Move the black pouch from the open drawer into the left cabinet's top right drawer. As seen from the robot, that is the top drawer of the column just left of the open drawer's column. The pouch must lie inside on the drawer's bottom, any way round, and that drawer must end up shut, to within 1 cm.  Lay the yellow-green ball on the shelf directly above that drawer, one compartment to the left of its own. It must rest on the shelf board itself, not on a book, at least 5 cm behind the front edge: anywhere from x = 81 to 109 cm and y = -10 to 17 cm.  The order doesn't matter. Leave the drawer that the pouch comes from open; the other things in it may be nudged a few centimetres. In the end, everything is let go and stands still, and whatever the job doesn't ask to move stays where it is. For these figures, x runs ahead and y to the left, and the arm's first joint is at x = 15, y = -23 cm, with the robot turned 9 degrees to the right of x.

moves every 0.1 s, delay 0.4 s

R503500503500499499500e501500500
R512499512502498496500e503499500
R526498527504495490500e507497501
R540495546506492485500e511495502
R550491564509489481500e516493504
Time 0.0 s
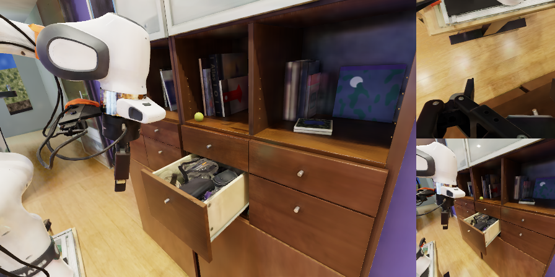C520 R445563354473596498461491592088e348482326

R556485580511487477500e520492506
R558478593513486475500e523491507
R556470603515485474500e524490509
R550463609516484473500e525490511
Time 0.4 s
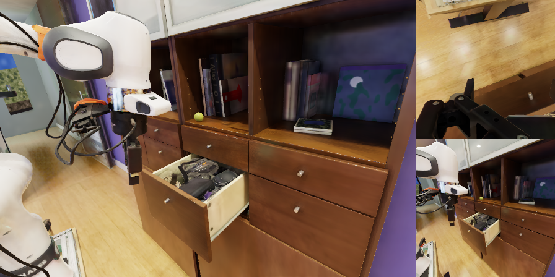C520 R451563359481598500457492590088e349481326

R542457611517484474500e525491513
R533454610517485475500e524491514
R523453604517486477500e522492514
R515455594516488480500e520493514
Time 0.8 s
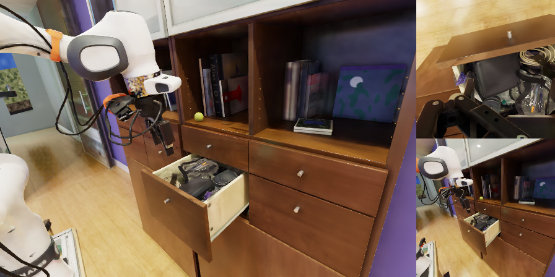C520 R469557389511598514442495582088e354479327

R508459579515489483500e517494513
R504466562512491487500e514496511
R503476542508494491500e510497509
R503485524504496495500e507498507
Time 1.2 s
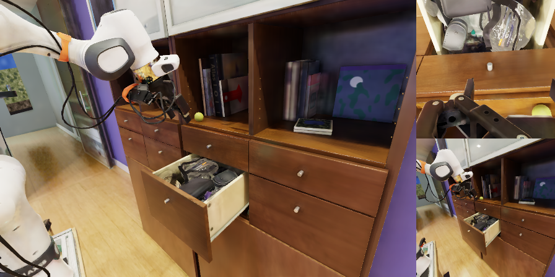C520 R478544421533588534430498572088e360477329

R504492513502498498500
R504495507
R503496506
R503497505
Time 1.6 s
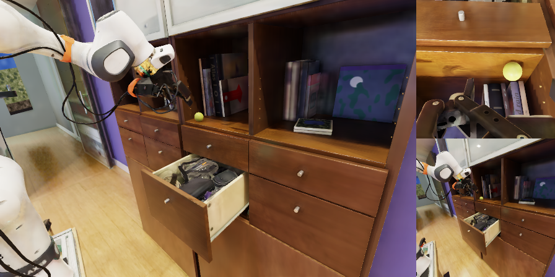C520 R478535439541578547425500566088e363476331

R503497505
R503497505
R502498503
R501499502
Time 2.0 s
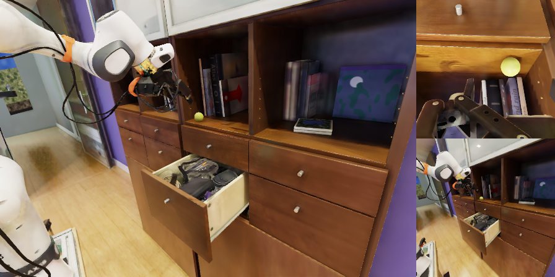C520 R479534440542577548425500566088e364476332

hold
hold
hold
hold
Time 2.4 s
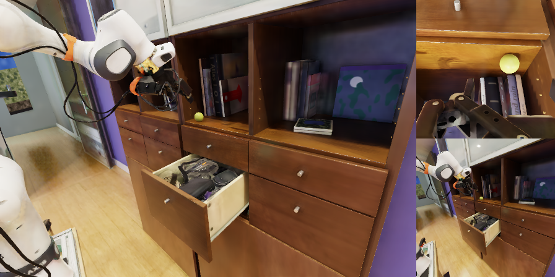C520 R479533442542577549424500565088e364476333

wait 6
R505509508500492500481
R511518517500484500481
R516526526500477500484
R521530532500475500494
R523531535500475500500
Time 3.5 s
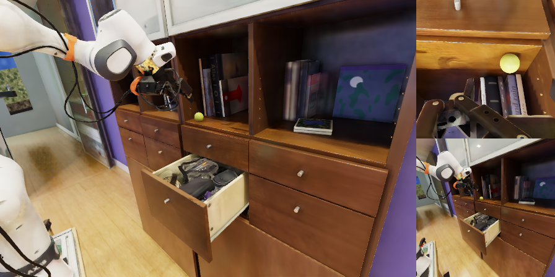C520 R479533442542577548424500565088e365476333

R522529536500477499500
R516521528499483499500
R512519525499488500500
R508517523499490501500
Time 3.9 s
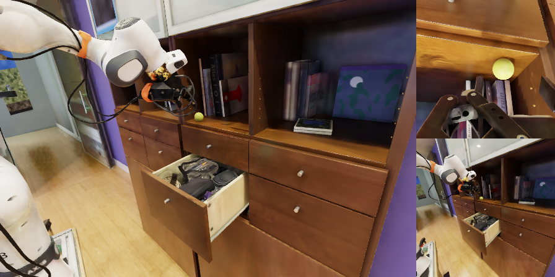C520 R482539446530577557412500547069e374475335

R505516521499492501500
R504513516499494501500
R503512514499496501500
R502510512499497502500
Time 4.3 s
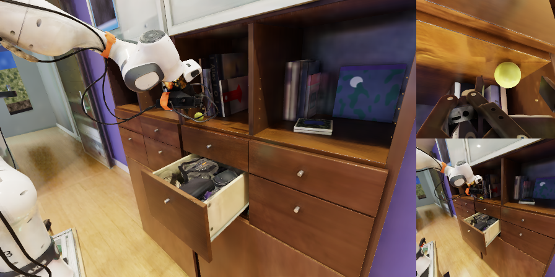C520 R488547454522576561406502533069e384474343

R502510511499498502500
R501509510
R501510510
R501509510
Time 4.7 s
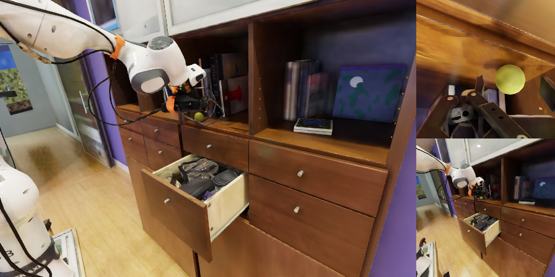C520 R489550458520576562404502528069e387475347

R502509510
R502507508
R502504506
R501503504
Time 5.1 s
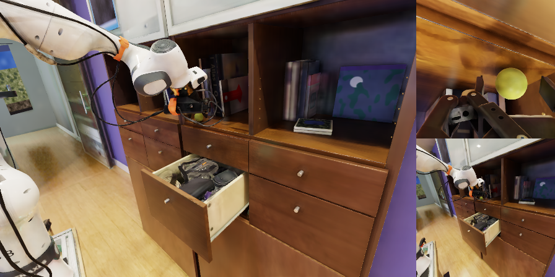C520 R489553460519577562404501528069e388475350

R501501503
R500501503
R500501503
R500502503
